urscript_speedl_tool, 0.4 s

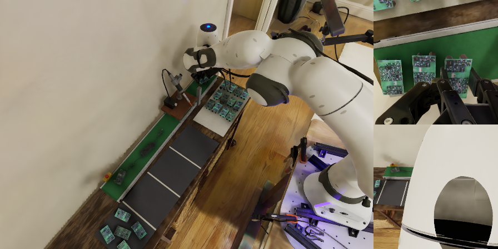R 73 903 823, -5 100 8, -71 2 -70, 32. Camera 993, 0 86 51, 100 0 0

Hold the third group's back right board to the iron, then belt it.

speedl(in_tool([0.007, 0.001, 0.008, 0.00, 0.00, 0.00]), a=5)
rq_move(255)
